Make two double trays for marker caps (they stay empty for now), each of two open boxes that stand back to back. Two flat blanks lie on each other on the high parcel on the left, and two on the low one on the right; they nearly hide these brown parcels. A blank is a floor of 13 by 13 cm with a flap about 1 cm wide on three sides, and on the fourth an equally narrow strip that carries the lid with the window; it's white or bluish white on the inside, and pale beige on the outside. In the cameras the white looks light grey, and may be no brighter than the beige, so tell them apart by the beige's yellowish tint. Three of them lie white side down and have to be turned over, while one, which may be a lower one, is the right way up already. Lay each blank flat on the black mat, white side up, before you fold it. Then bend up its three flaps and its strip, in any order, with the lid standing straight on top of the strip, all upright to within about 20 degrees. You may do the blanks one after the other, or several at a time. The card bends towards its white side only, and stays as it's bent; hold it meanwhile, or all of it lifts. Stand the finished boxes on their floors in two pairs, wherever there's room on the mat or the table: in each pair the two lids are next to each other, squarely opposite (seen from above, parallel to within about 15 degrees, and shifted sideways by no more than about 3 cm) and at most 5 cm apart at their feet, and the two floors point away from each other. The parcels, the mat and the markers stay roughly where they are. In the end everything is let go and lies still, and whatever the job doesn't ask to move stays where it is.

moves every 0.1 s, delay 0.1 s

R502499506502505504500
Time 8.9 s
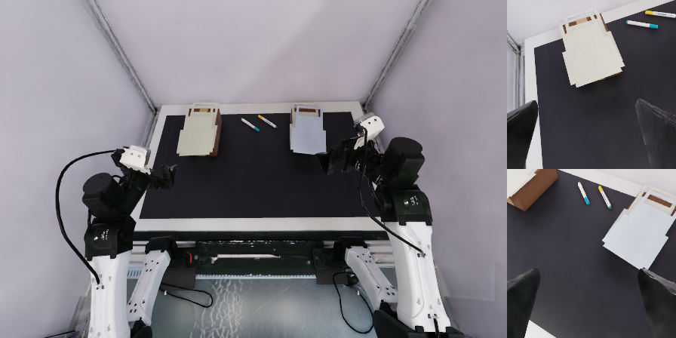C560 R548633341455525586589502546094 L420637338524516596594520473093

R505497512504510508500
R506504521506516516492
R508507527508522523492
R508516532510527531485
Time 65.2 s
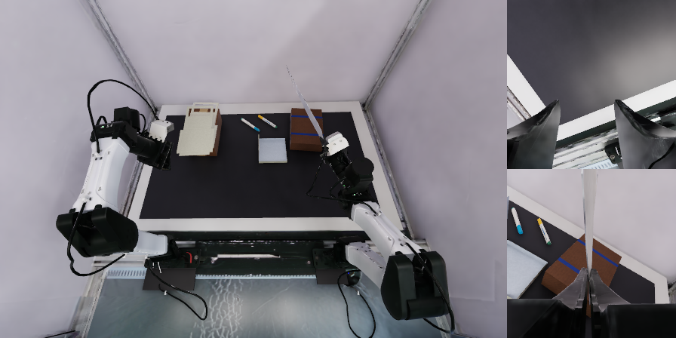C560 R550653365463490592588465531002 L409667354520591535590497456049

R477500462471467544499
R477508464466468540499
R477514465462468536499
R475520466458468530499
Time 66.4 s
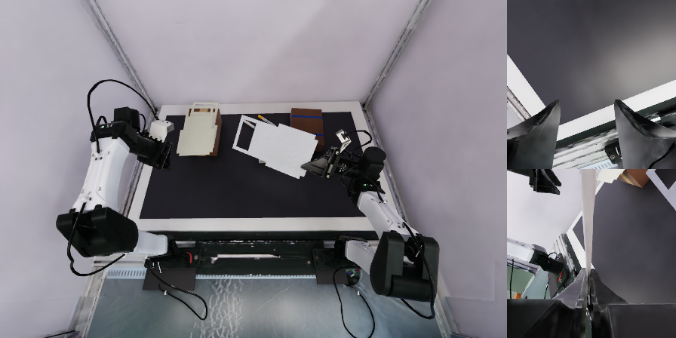C560 R534658341409506541530579554002 L409667354520591535590497456049

R477527483465477510499
R478537488470481505499
R478547490473485501499
R479554491476488498499
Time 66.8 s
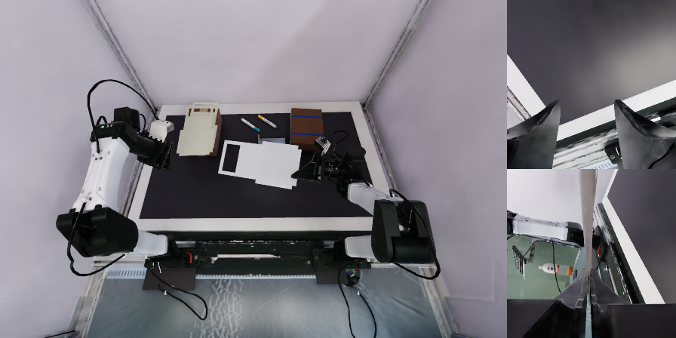C560 R528666339402507521513593533002 L409667354520591535590497456049

R479557493479489496499
R480557496480491495499
R480555498482492495499
R483547499484493495499
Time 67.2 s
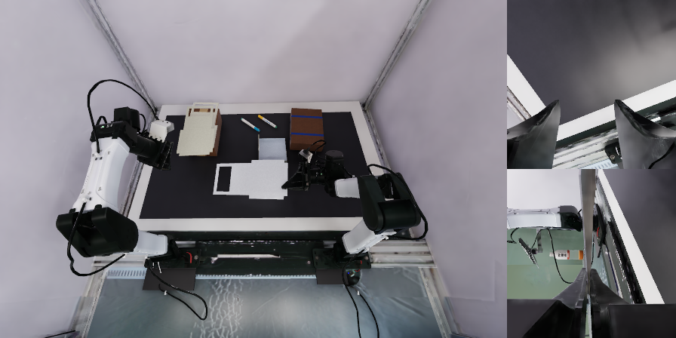C560 R520682336401512508513598515002 L409667354520591535590497456049

R485540499486493496499
R490529499489495497499
R494524498489496497499
R499524494490498493514 L499500500
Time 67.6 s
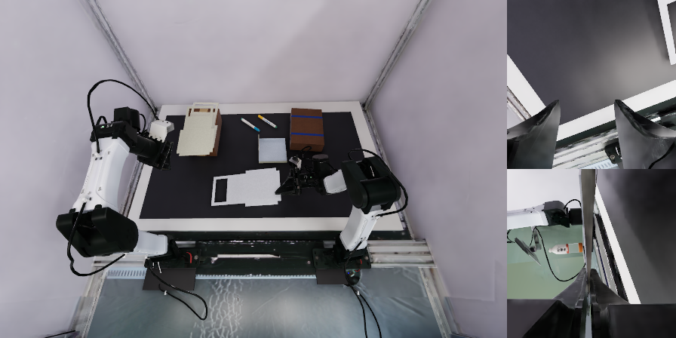C560 R515696336402518499518598503002 L409667354520591535590497456049

R501526493490498490511
R503529493491499484517 L504501500499501502500
R505533492491499479507 L509502500499503503500
R506533491490499474506 L523504499497509506506
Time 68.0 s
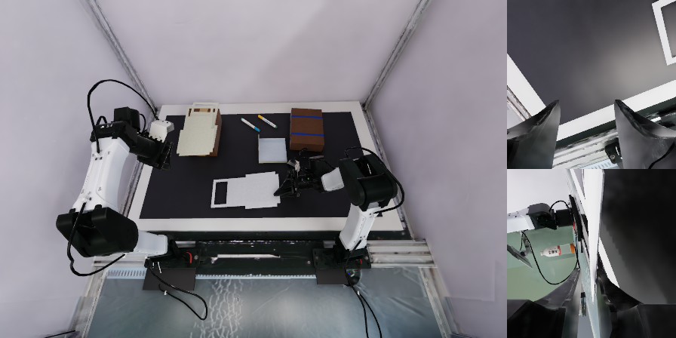C560 R514702337404528499528596502016 L409667354520592535590498456049

R507530490490499471500 L537507499496514508506
R506521491492499470507 L555510498494521510512
R505511491494498471506 L565513497492525512508
R506502492496498478506 L572517498490528513513
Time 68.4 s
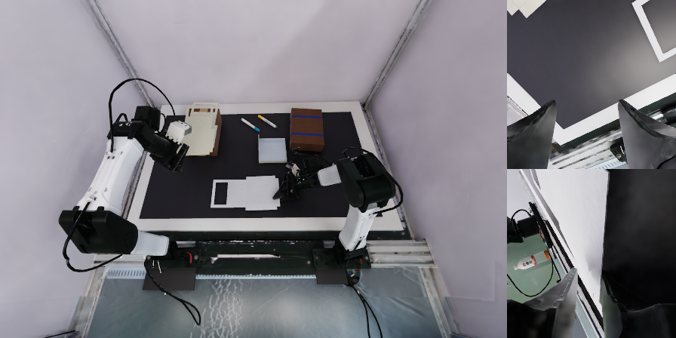C560 R513710337414551498551586499022 L423667354519593530579504439059

R509501492496498483500 L574517500490529514508
R519502488493498482506 L574515504493528513513
R527503485492497479505 L574515505494528512508
R540498483492496476515 L572523506495527511510
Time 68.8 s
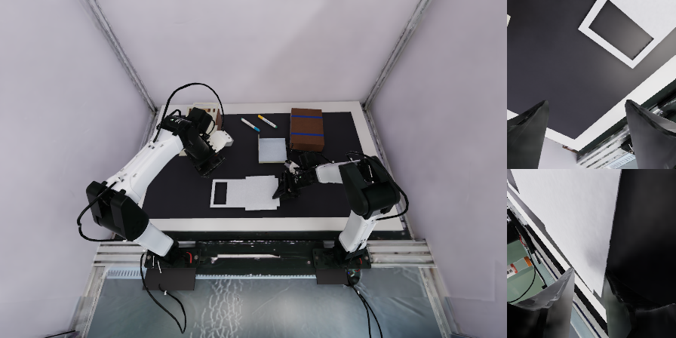C560 R514710337424565498565576501028 L450673354515597516553505416074

R551494480492494475512 L571530506496526511506
R563488480492494478525 L566541504495524511508
R572483481492495480517 L564547504496523510505
R574477484492496484528 L560550504496521509506
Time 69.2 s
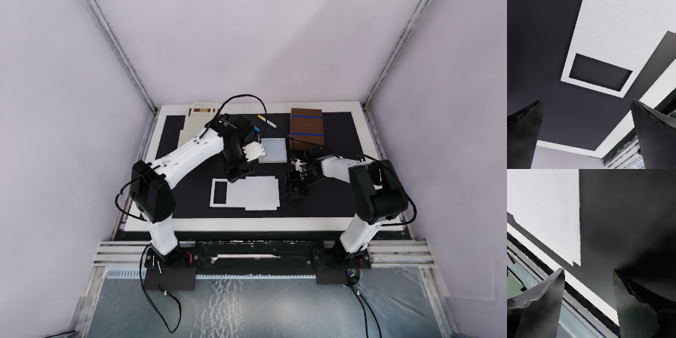C560 R523709336437578497578563504045 L471682354510599508530505405082

R573474486493496486517 L558552504496521509500
R565474488493497488524 L552545504497518507505
R557476489493498490513 L546539504498516506500
R540479489494499494513 L532527502499511505500
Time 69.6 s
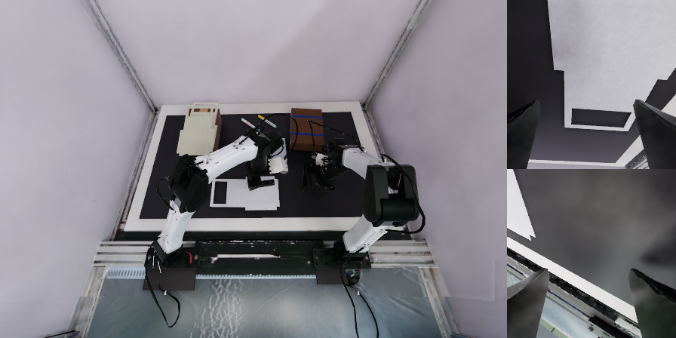C560 R547704340452587501587548503080 L493700354502600501508501400089

R526482491494500498505 L523518503500508503500
R513486489494500500500 L510510502500504503500
R505488488493499502500 L503505501499503503500
R501489487493499502500 L500504500499502503500
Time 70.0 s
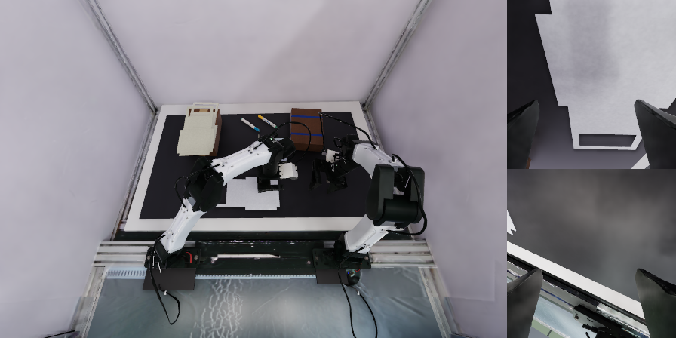C560 R556702341457590502590543503088 L501705354501600501500501400090

R500490487493500503500 L499504500499502503500
R500490488493500503500 L498505499498502504500
R500490488493501503500 L498505499498502504500
R499491488493501503500 L498505498498501503500
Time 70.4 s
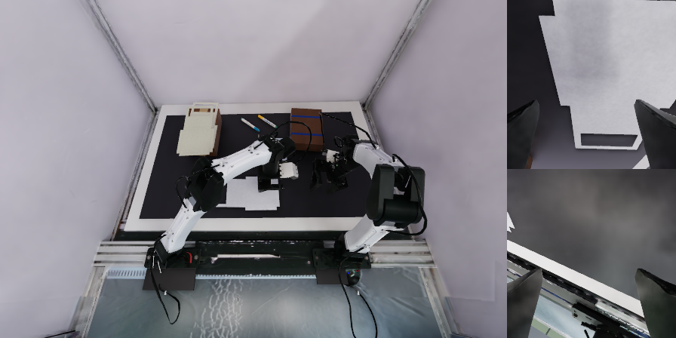C560 R557701340457590501590543504088 L501705355501600501499501400090

R498493488494501502500 L497504498
R496496489494500502500 L498501498
R496497492496500502500
R497498496
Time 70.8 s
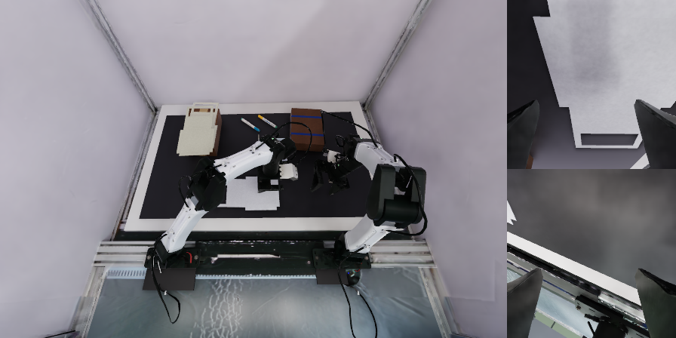C560 R557700339456590498590544502088 L501706354499600500499500400090

R498499499
hold
hold
hold
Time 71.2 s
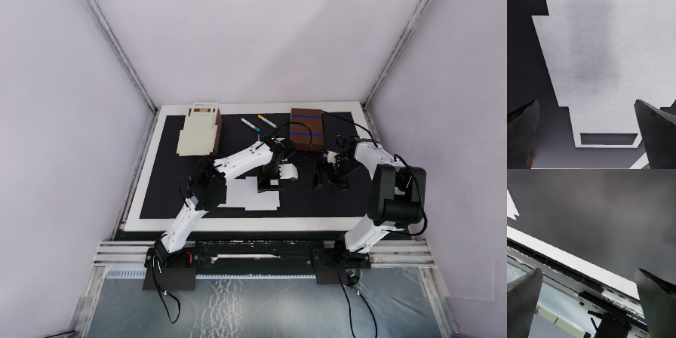C560 R556699337455589496589545500088 L501706354498600500499500400090

hold
L501502503501500499500
L501505505
L501510507
L499515508502501499500
L497518508
L495520507501500500500
L495516506
